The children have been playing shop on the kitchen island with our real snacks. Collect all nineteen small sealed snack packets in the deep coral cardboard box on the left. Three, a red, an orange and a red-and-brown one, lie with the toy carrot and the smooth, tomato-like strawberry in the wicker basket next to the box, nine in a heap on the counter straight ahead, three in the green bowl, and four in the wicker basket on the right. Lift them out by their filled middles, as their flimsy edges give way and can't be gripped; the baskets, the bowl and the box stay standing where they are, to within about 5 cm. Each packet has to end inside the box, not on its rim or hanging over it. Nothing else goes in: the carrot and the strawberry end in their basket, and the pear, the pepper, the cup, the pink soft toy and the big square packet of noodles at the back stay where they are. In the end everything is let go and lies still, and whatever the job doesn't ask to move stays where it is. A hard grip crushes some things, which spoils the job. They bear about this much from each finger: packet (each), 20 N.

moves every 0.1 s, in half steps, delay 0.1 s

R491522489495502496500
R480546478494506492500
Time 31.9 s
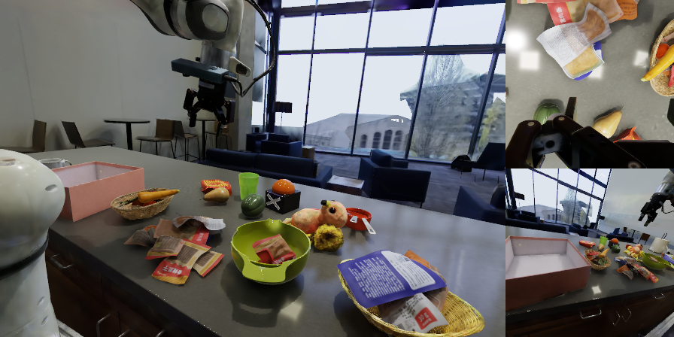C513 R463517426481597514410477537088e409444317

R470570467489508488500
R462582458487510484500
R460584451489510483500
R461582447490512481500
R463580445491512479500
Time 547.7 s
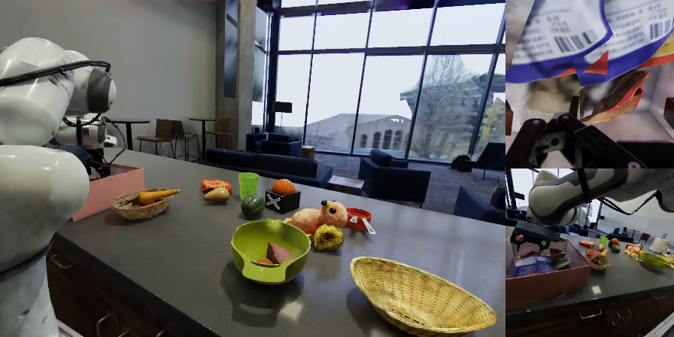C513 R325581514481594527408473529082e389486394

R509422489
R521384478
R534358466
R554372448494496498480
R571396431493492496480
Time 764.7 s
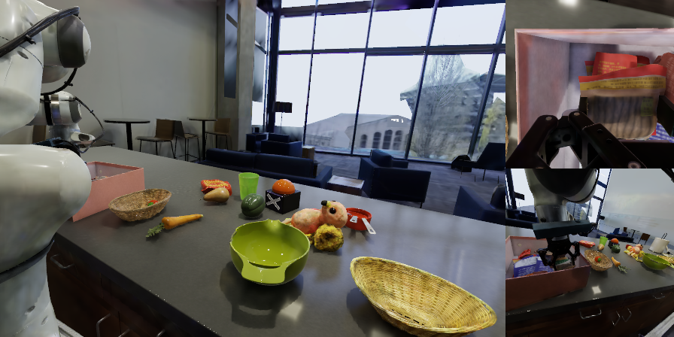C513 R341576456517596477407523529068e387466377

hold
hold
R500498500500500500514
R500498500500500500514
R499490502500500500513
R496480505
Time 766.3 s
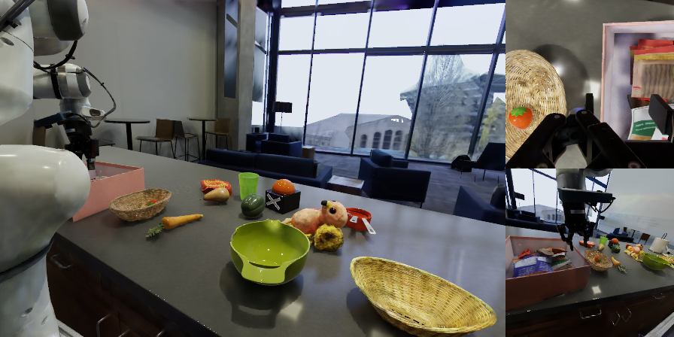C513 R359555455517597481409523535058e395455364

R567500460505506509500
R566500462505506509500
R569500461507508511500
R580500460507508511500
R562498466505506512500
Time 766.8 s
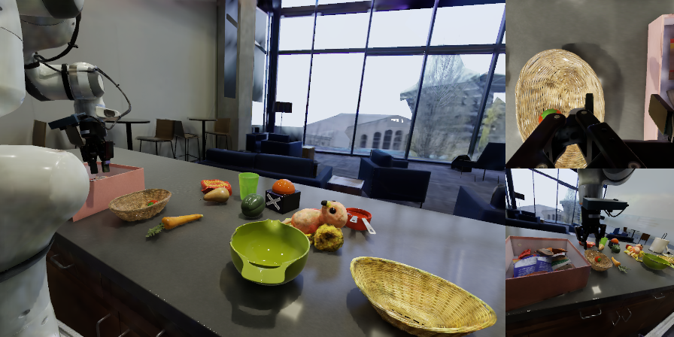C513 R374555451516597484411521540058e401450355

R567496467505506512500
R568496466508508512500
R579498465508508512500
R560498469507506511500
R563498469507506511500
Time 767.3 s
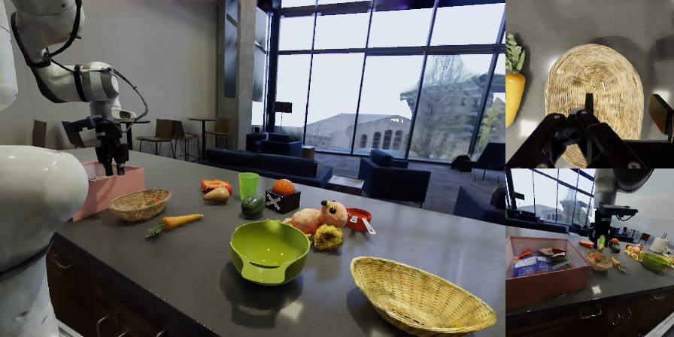C513 R389556447513598486412518545058e405447347

R565498469508508512500
R577498468508508512500
R560496472508506512500
R561496470508506512500
R564496470508508512500
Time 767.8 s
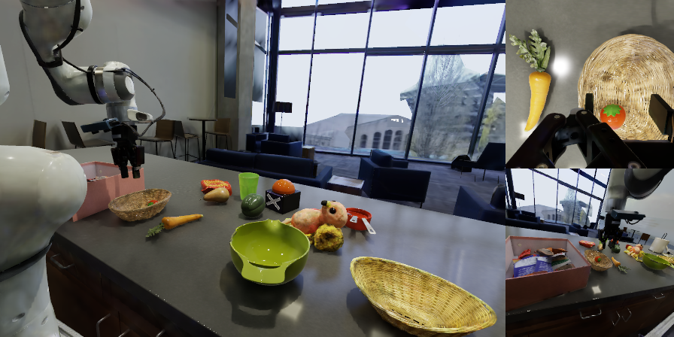C513 R402556443510599489414514549058e408445340

R574498468508508512500
R557496475508506512500
R560500475509506511500
R563502475509508511500
R573506472511508512500
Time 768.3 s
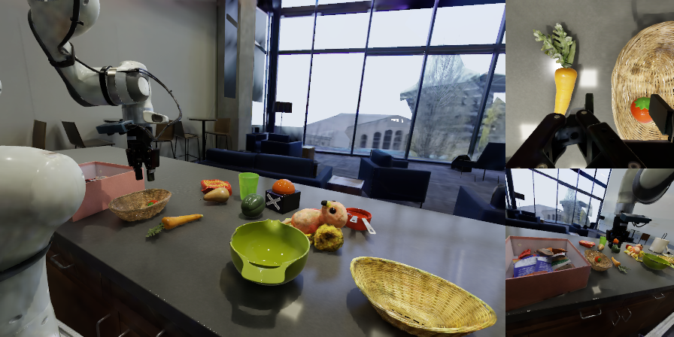C513 R415557439508599492416511554058e410444334

R556504477509506511500
R555518478509506511500
R551530480509508511500
R554540480509508511500
R545534483508506512500
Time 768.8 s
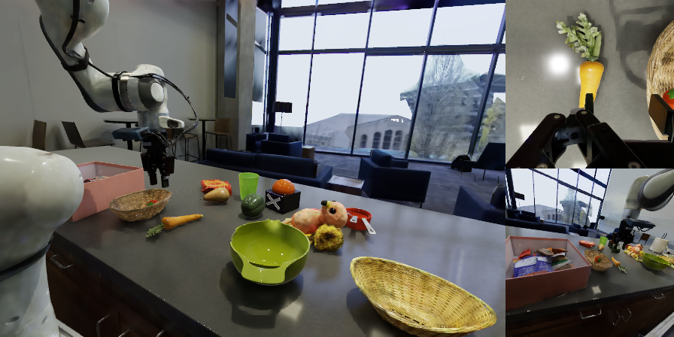C513 R428561435505600496419507558058e412444331

R533536489507504511500
R521536494506504508500
R514536499505502507500
R510536501505502507500
R510532503505502507500
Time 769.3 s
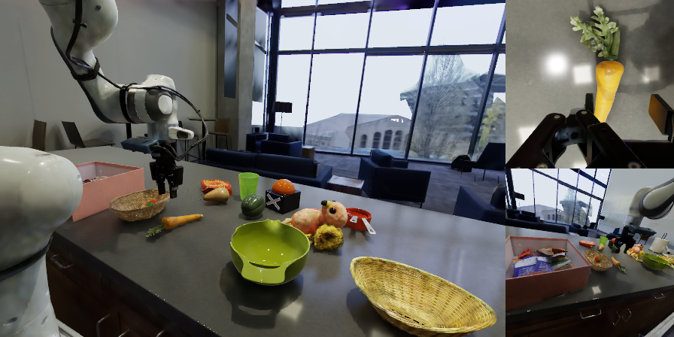C513 R433568433503600498420504560058e413444332

R510526503505502507500
R510522503505502507500
R510520503502502507500
R509518502502502507500
R510518503503502505500
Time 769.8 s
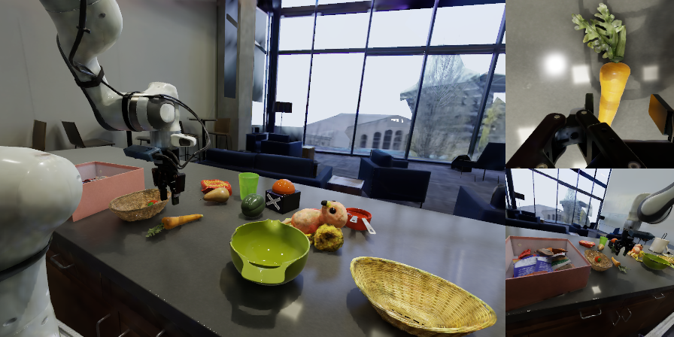C513 R435572433503600498421503561058e413444334

R506512505503502505500
R505508504503500505500
R503504505503500505500
R503502505503500505500
R502502504503502505500
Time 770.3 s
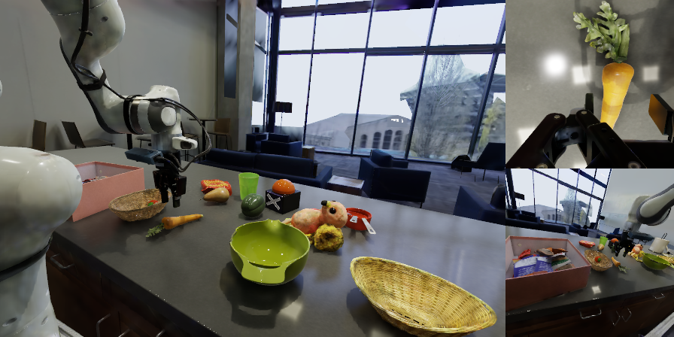C513 R435573433503600498421503561058e413444336

R502502504503502505500
R503502503
hold
hold
hold
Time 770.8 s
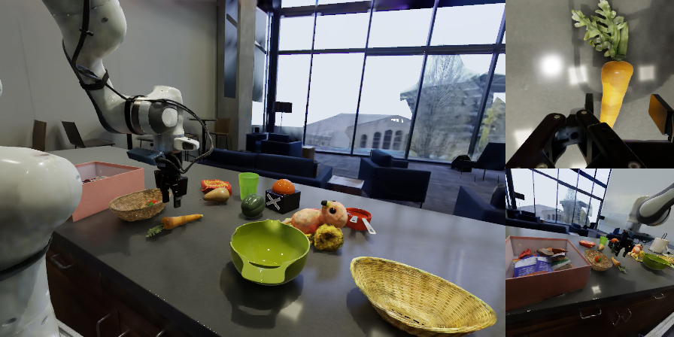C513 R436574433500600500421500562058e414444336

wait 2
R497504500
R497510500
R496516502500504500500
R496520502
R496522502
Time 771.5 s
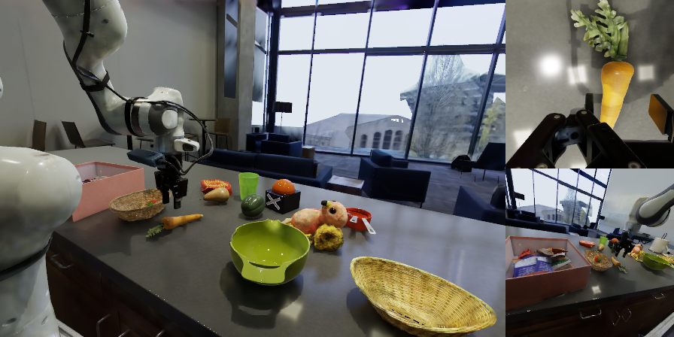C513 R436575433500600500422500562058e414444337

R496522502500506500500
R496522502500506500500
R496520502500508500500
R496520502498508499500
R497520503498508499500
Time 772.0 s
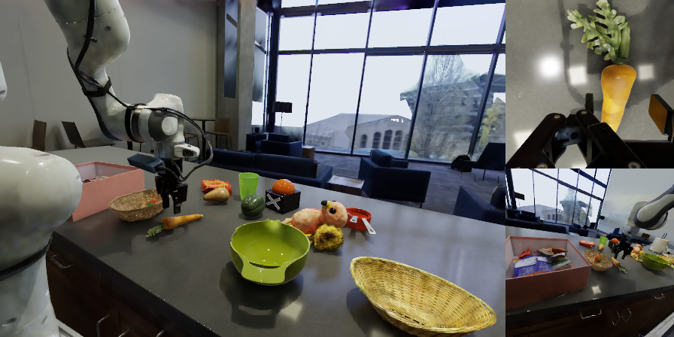C513 R436579433500600500422500563058e414445340

R497520503498510499500
R496520502500510500500
R496514502500508500500
R496514502500506500500
R496514502498506499500
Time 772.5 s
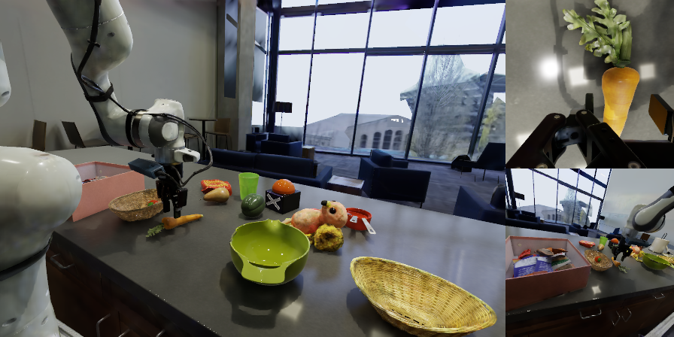C513 R436583433499600500424500565058e414445343

R496518502
R496520502
R496522502
R494522500500506500500
R494520500500506500500
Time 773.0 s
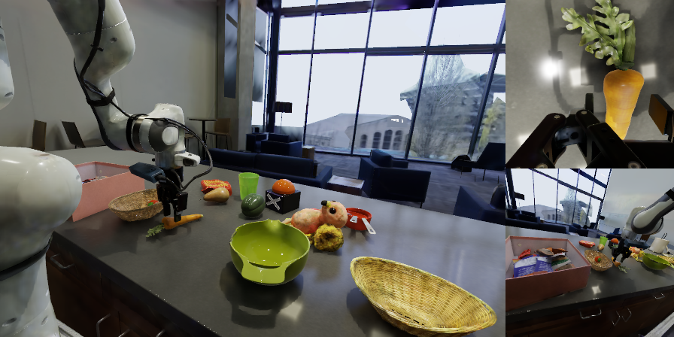C513 R436586433500600500424500565058e414446345

R494516500
R493514502
R495516503
R493518502
R493514502
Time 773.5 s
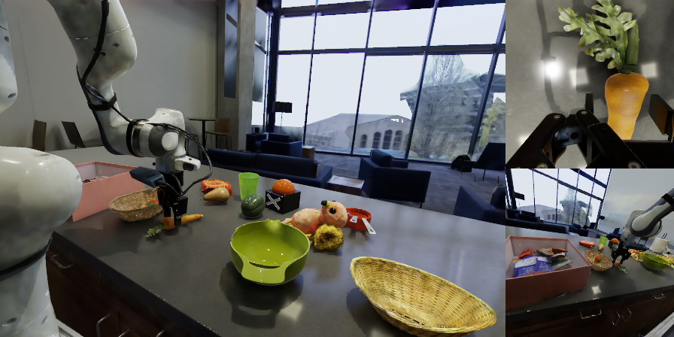C513 R436589433500600500425500566058e414447348

R493510502
R493504502
R493500502
R492498504
R492498504
R492498504
R493498502
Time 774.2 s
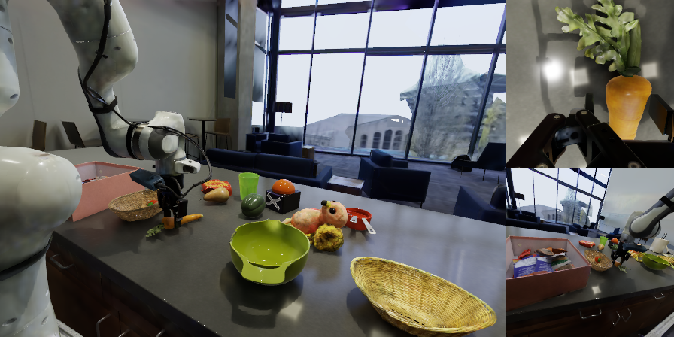C513 R436590433500600500425500566058e414447349

R496498502
hold
hold
hold
R502498501500500500460
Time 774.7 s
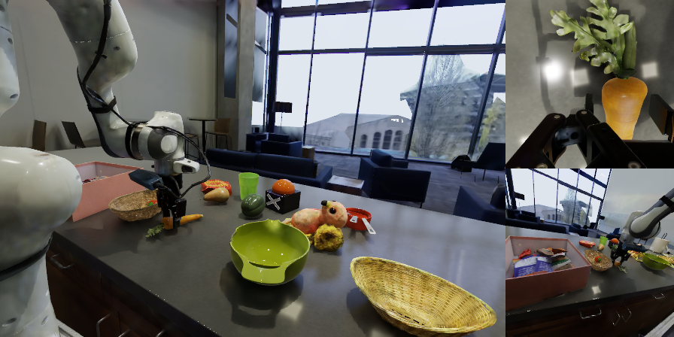C513 R435590433500600500426500567058e414447349

R502498501500500500460
R502498501500500500461
R502498501500500500471
R502498501500500500481
R500498500500500500484
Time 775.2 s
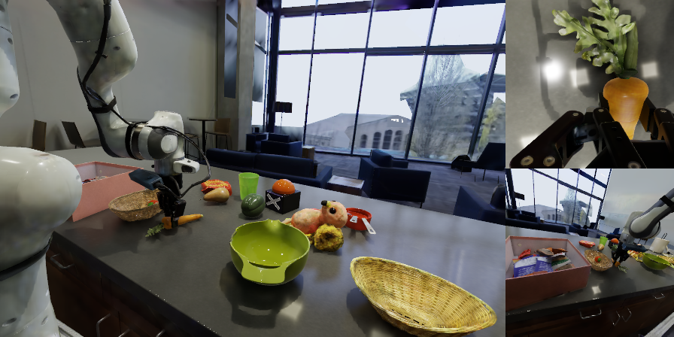C513 R435590433500600500426500567033e414447348

R500498500500500500485
R500498500500500500485
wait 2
R500480500
R500460500
R501430498
R500408494
R502390491
R505380488
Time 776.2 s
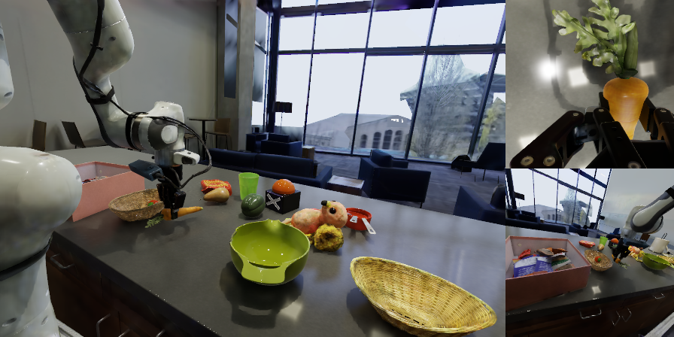C513 R434580435498600501427498568033e414445342

R506412487
R509448486497498495490
R510482485497498495490
R512500486494498495490
R510508488494498495490
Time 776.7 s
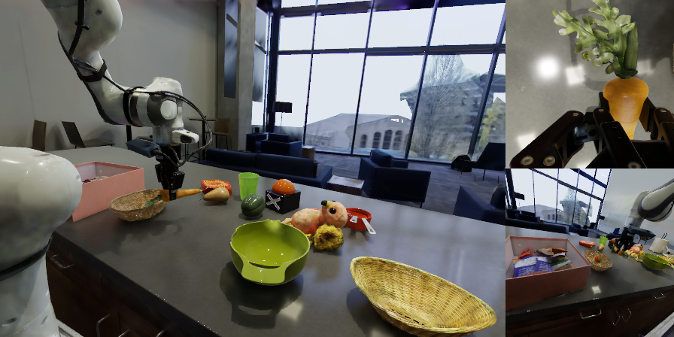C513 R434568435498600502426497568033e413444332

R510508488494498495490
R509506492
R505506494
R503504497
hold
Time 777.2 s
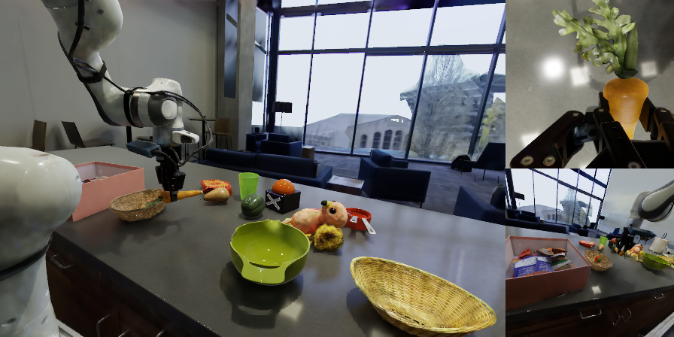C513 R435569433500600500426500567033e413444333

hold
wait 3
R477498518500498500490
R455498532500494500490
R432498550502492501490
R417500561502490501490
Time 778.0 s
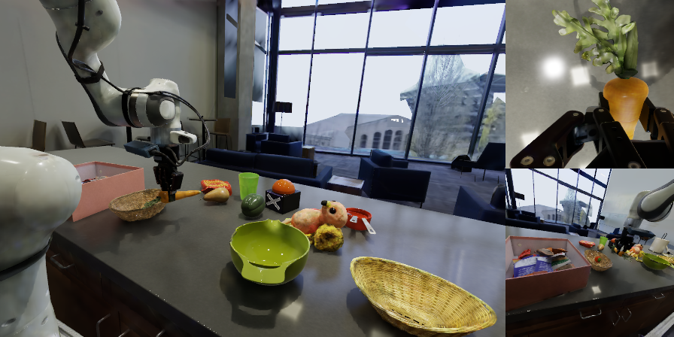C513 R431569435501600500424501565033e412444334

R412502567500490503490
R432502556500494503490
R432502556499494504490
R428502557499494504490
R419500562499492504490
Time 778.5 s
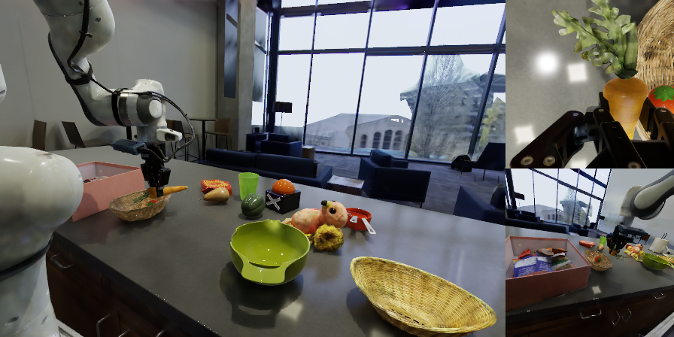C513 R419569444502600500420502561033e411445340

R425502555499494504490
R422506555498492506490
R424510556498492506490
R425512555498494506490
R428512552498494506490
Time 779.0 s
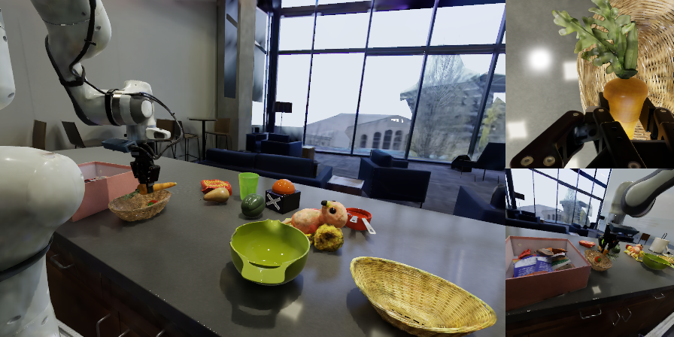C513 R407569453503600500417502556033e409447348

R445510540498496506490
R459516531
R471522522
R475526518
R475524518
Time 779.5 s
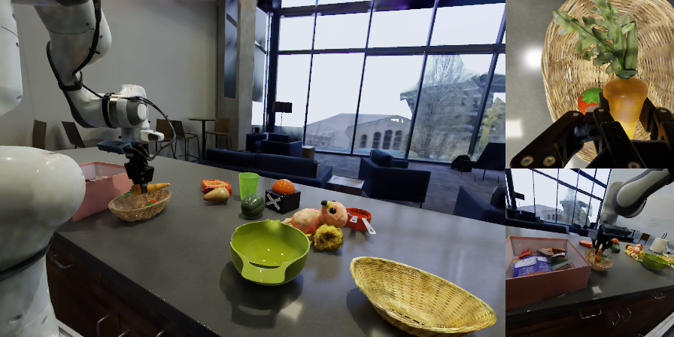C513 R401573457502600499416502554033e408449354

R475522518
R473520519503502505490
R475520521503502505490
R475520521503502505490
R478516520503502505490
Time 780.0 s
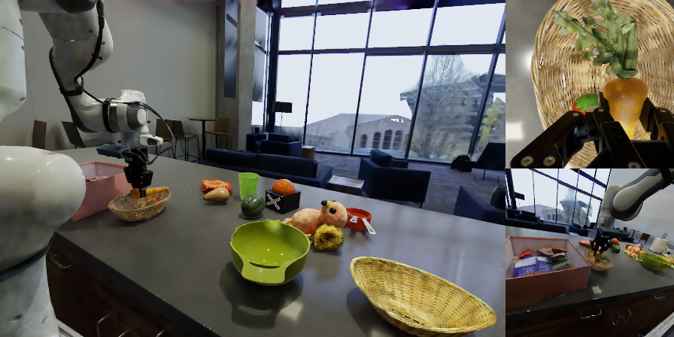C513 R399576457502600498416503554033e407450357

R479512519503502505490
R482506516503502505490
R483504514503500505490
R483504514503500505490
R483504514503500505490
